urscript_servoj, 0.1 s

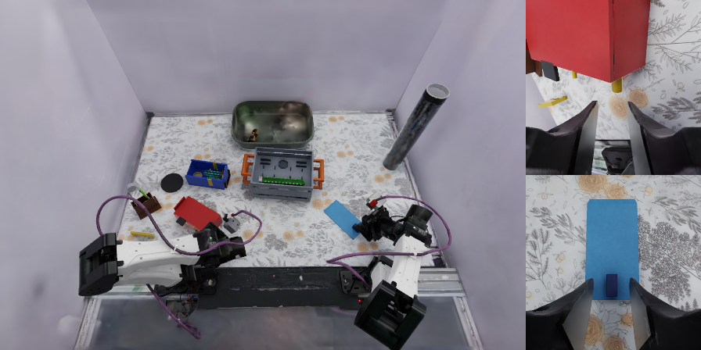R joints -35 43 21 -44 -54 -60, 183 -286 69, 65 53 -54, 63 -78 0, 40. L joints -72 58 27 -63 -44 -32, 124 260 58, 65 26 -71, -42 -66 -62, 31. Camera -196 38 975, 54 1 -84, 0 -100 -1
servoj([-0.6040, 0.7447, 0.3592, -0.7673, -0.9462, -1.0554]) # right
rq_move(147) # right
servoj([-1.2642, 1.0063, 0.4792, -1.0949, -0.7716, -0.5596]) # left
rq_move(171) # left

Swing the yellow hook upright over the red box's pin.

rq_move(145) # right
servoj([-1.1643, 0.9946, 0.4130, -0.9320, -0.7653, -0.4095]) # left
